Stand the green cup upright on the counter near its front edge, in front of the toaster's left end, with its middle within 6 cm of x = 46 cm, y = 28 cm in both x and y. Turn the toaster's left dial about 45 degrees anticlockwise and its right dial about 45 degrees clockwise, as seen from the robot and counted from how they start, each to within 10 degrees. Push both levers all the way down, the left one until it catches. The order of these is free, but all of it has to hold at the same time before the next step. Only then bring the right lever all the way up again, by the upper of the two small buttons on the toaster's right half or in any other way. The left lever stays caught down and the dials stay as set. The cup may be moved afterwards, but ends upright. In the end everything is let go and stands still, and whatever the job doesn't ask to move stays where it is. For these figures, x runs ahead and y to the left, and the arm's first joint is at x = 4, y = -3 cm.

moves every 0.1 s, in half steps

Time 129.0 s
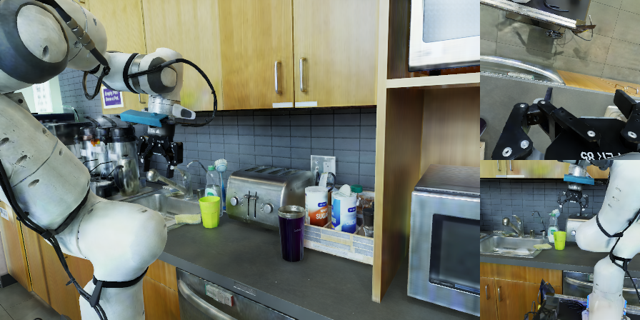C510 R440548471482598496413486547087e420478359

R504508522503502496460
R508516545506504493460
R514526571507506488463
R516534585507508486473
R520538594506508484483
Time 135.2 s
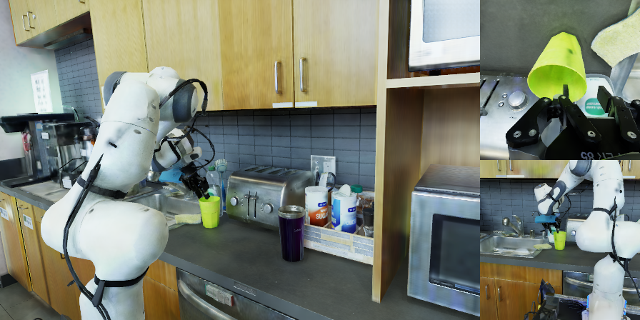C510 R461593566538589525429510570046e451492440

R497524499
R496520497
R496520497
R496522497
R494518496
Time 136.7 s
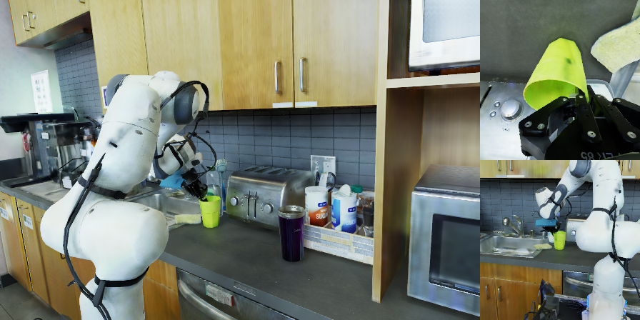C510 R461598567537589528427509568009e451493441

R499502494
R500502496
hold
R495482489
R490462483
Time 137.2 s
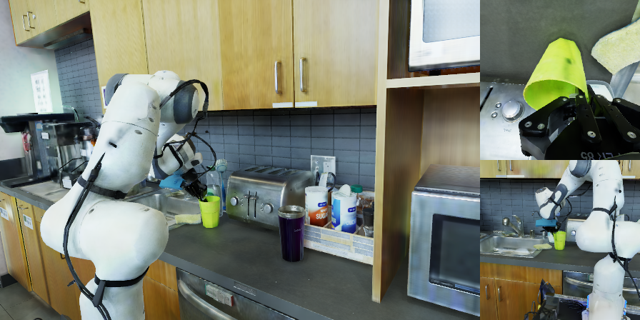C510 R461598566537589528427509568009e451492440

R474458459
R458456440
R455460437
R450466426
R450472422
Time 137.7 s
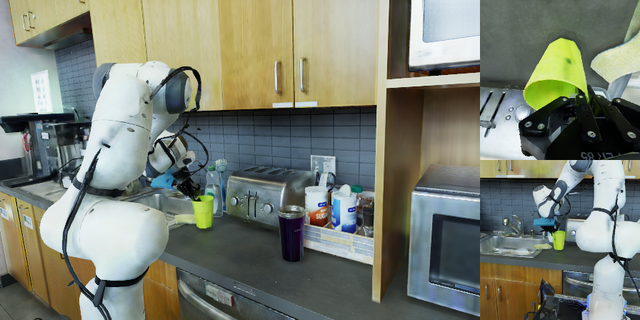C510 R454595556538588527428510568009e447486433

R448476418
R445478416
R444478414
R444476414
R444476414
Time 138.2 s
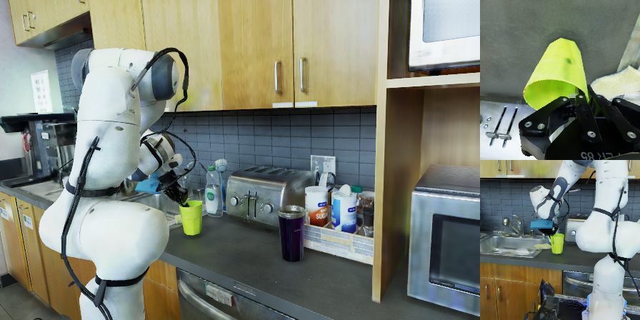C510 R444595541538589527428510568009e442480423

R446474419
R451474428
R462474447
R468484460
R473490471
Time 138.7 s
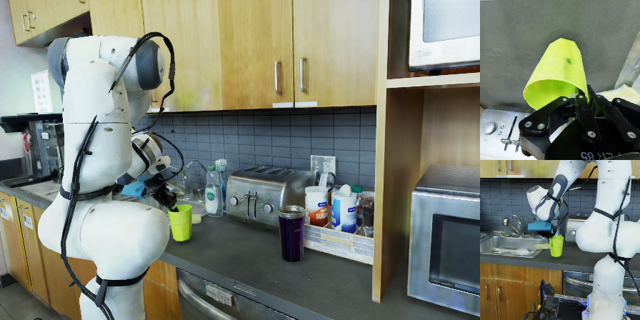C510 R437595528538589527428510569009e438476413

R476496478
R478496486
R482496495
R485496501
R486496504
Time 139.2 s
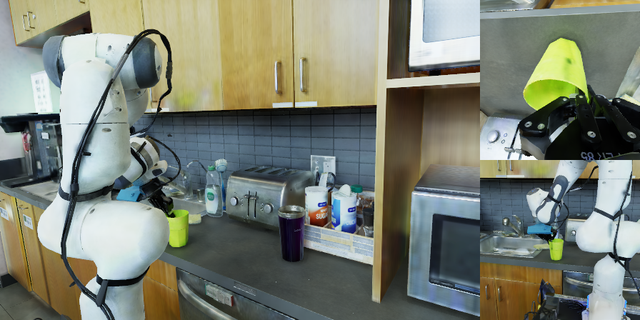C510 R435598524537589526428510569009e437475412

R486496509
R487498510
R487498510
R487498510
R488496512
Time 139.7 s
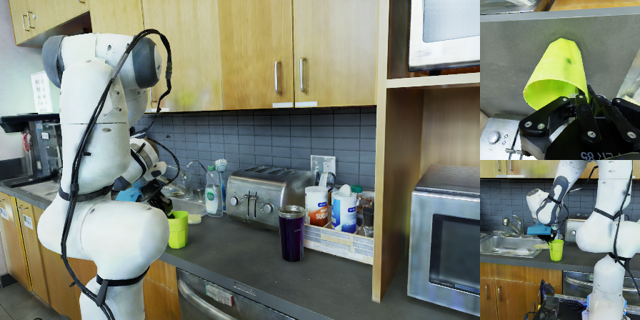C510 R435598523538589526429510569009e437475412

R488496512
R488496512
R490498511
R492498511
R498498510
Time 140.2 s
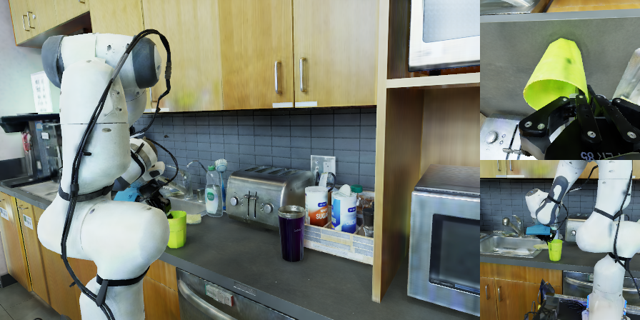C510 R433598524537589527428509568009e437475412

R502498510
R504498509
R504498509
R504498509
R503498507
R502498504
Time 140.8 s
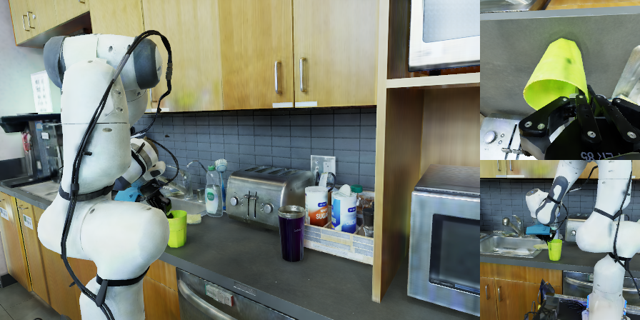C510 R434598525537589528428509569009e437475412

hold
hold
hold
hold
R501498497500500500536
R503498496500500500536
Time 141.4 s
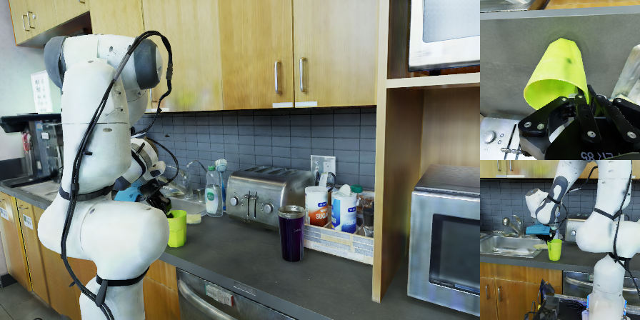C510 R433598525537589528428509569015e437475412

R503470496500500500534
R501444497500500500525
R522420505504500503525
R544404508507502506516
R570428513512502507507
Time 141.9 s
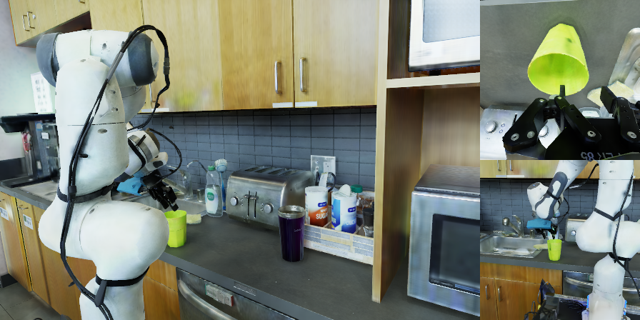C510 R437588528536588531427505569055e436474408

R586460517516502510500
R591492519518502514500
R565508507512502512500
R562512510514500511500
R561512517516498510500
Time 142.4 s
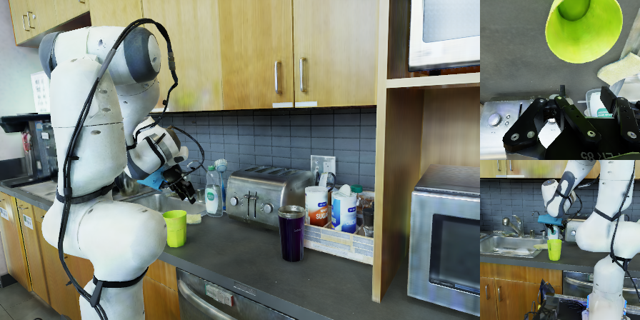C510 R452585533531587539429494570055e439473406

R574514525519498511500
R560514518513500509500
R562516519514500511500
R563514526517500512500
R573512532519500513500
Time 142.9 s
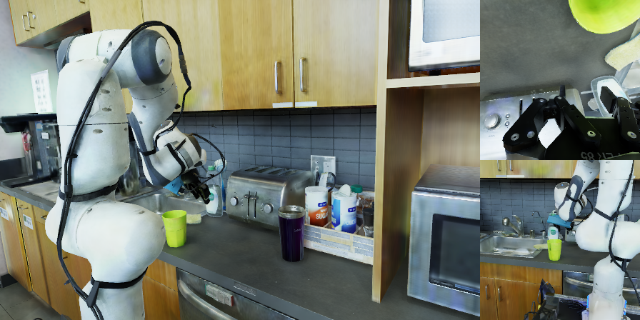C510 R465586537526584548429483569055e444475409

R558512525514500511500
R558512528514500511500
R550508532513500509500
R550506532514500507500
R547506529514500507500
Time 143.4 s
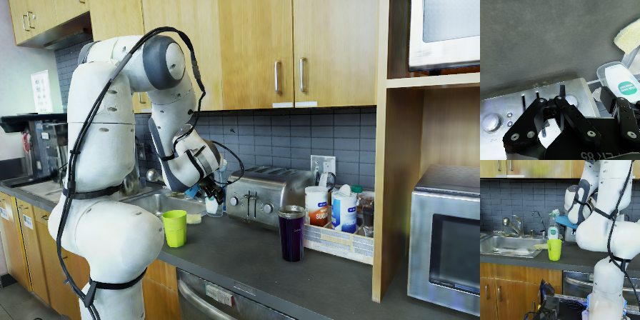C510 R476588541522581555431473567055e450477414

R541506525512500506500
R527506520508500507500
R520504519507500506500
R517502516507500506500
R515500517506500504500
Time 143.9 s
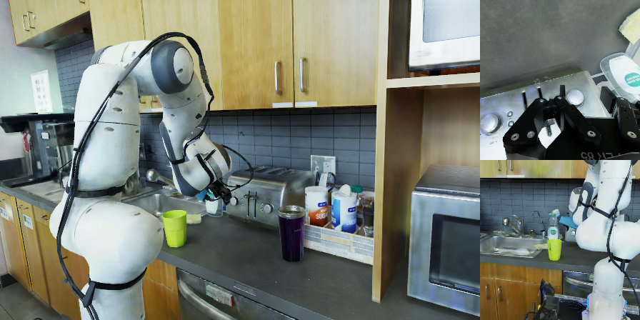C510 R482589543520579558432469566055e453478417

R518502514506500504500
R520502515506500504500
R519502513506500504500
R515502513506498504500
R509502509
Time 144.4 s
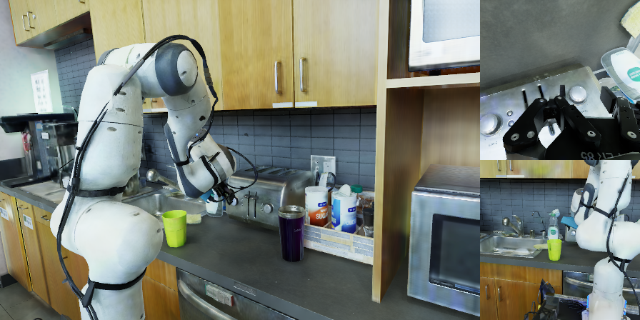C510 R484589545519578560433466566055e455479418

R505500506
R503500505
R501498506
R499498507
R500500504
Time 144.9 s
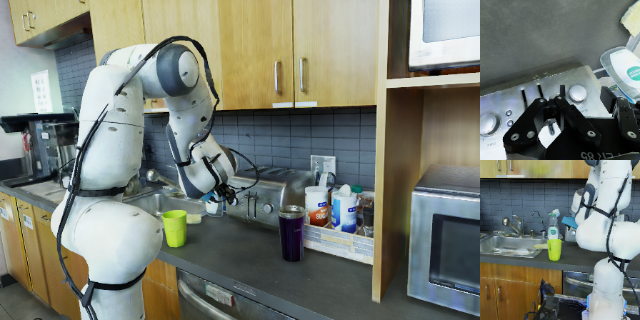C510 R485589545518577561432465565055e456480418

hold
hold
hold
hold
hold
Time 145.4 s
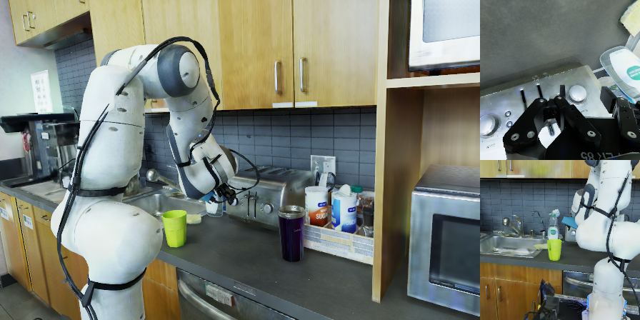C510 R485589546518577561433464565055e456480419

hold
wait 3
R505508515
R513518527
R520526537
R521530541
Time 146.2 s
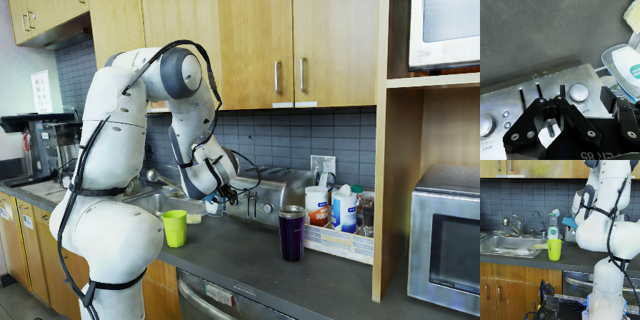C510 R487591548518577561433464565055e457481421

R519528540
R516522534
R514516529
R511512524
R510510522
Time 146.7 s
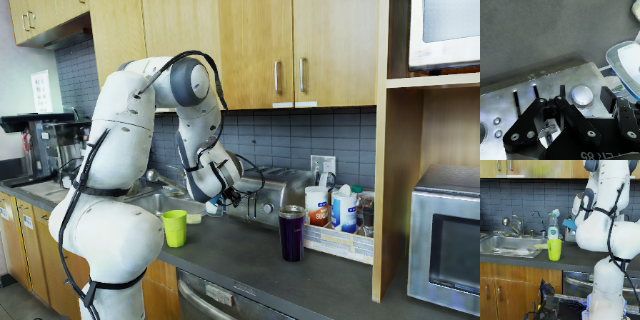C510 R490595553518577561433464565055e460485426

R509510520
R509510520
R508510516
R506506513
R503504507
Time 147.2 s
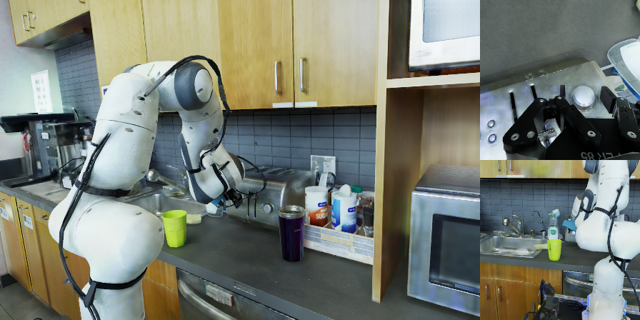C510 R491596555517577561433464565055e461487429

R503500505
hold
hold
hold
hold
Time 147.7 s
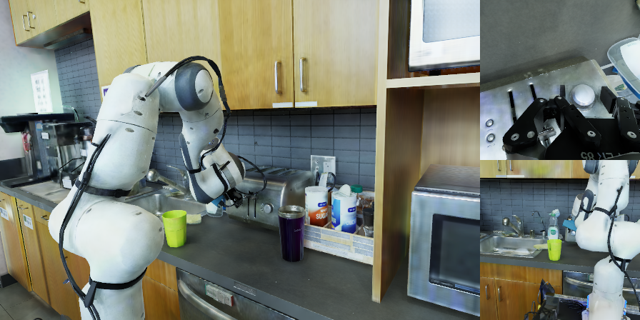C510 R491596556518577561432464564055e462487429

R498502501497500499460
R499502503497500499460
R498502501497500499460
R499502498497500499460
R499502498495500494467
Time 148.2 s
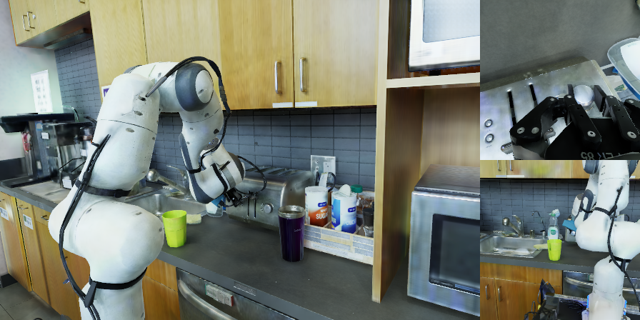C510 R491596556518577561432465564034e461487429

R499502498490498489466
R499502498483498482466
R501502497479496474490
R501502497476496472490
R501502497476494472490
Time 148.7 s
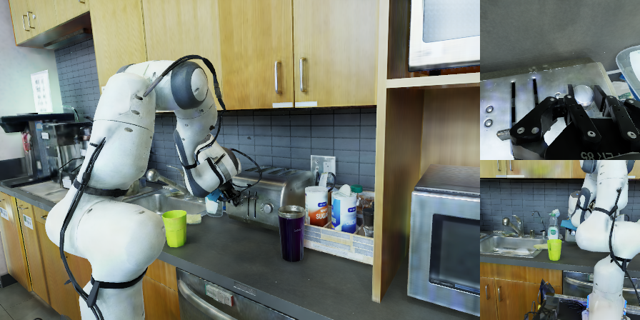C510 R491596556526581552428481566034e458486429

R501502497477494471490
R501502497477494471490
R501502497477494469490
R501502497477492469490
R501502497477492469490
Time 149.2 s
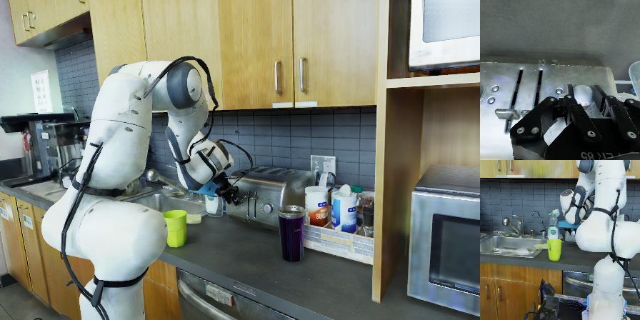C510 R492596556539583540424504565034e454486431

R501502497477492469490
R501502497476492467490
R499502498476490467490
R499502498477490469490
R499500498477490469490
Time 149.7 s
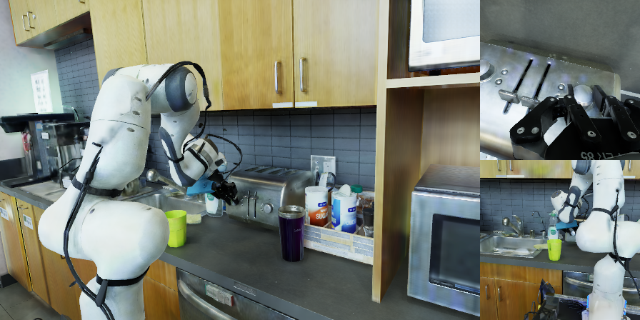C510 R492596555553580529425527560034e451488434

R499502498480490472490
R499502498482492475490
R499502498488492484490
R497502499493494490490
R497502499497494493490
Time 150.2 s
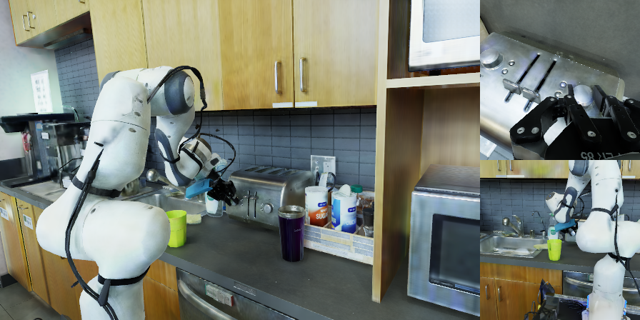C510 R492596555560577523427539556034e449489437

R497502499497494495490
R497502499499494494490
R497502499500496496490
hold
hold
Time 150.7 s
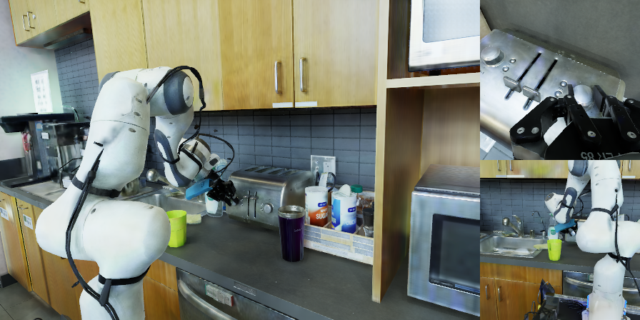C510 R492596555561575524427542554034e449489437

hold
hold
hold
hold
hold
R497502499501500502520
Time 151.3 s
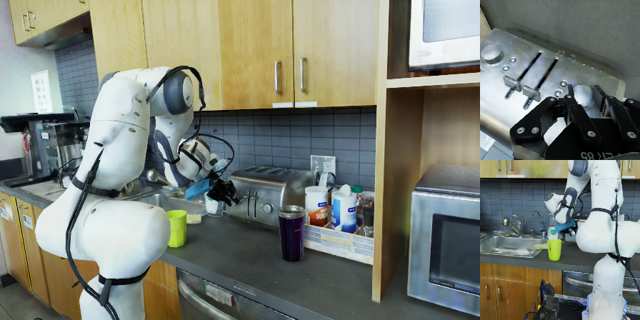C510 R492596555562575524427543554034e449489437

R496502497501500502520
R494502496501500502520
R498498496504502503513
R491486482
R480478467
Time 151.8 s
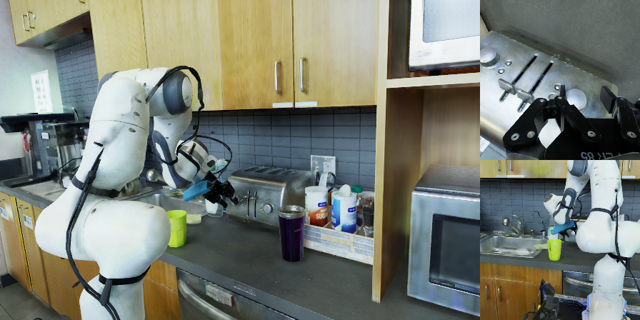C510 R489598554561576524426543552054e448489436

R499472441501504497500
R520464420499502494500
R536462417498504492500
R559466415498504490500
R574470418496504491500
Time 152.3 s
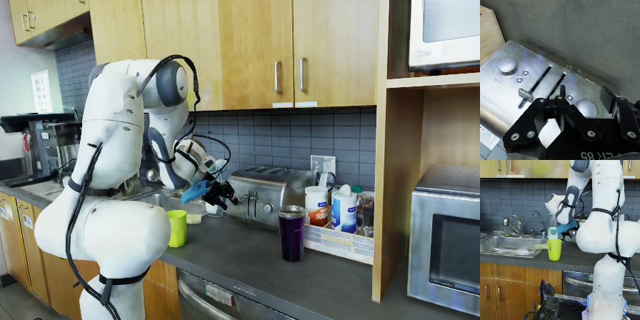C510 R491596544564574522427548549054e447485431

R582474421496504491500
R587476421495504489500
R588476423495502489500
R583478428493500490500
R583478428493500490500
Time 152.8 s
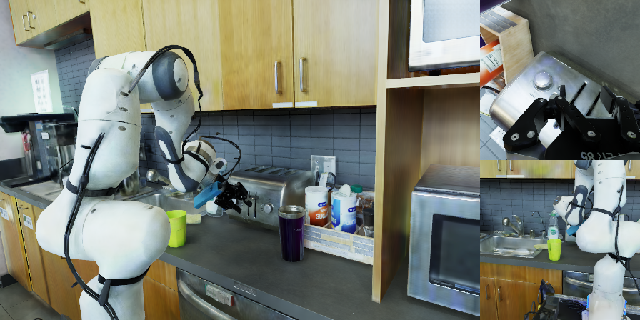C510 R505595532570570518432556547054e448482425

R580478431494500492500
R574478436494500492500
R554478455
R546484476
R543488493
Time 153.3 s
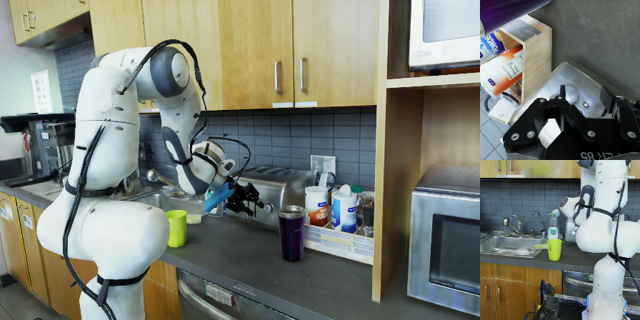C510 R515595524573567515434561544054e450480423

R547492500
R546494503
R545498510
R541498516
R538500520
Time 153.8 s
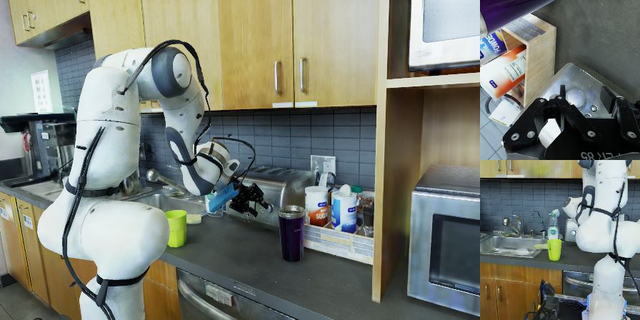C510 R519595524573567515434561544054e451481423

R539500521
R539500521
R539500521
R535498517
R531494514
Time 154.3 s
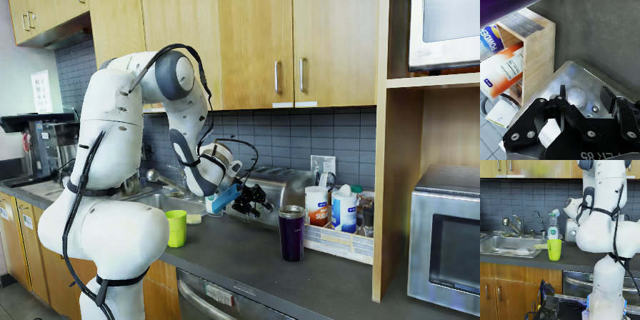C510 R521597526573567515434562544054e452482425

R527492511
R527490510
R526490508
R525492506
R522494505
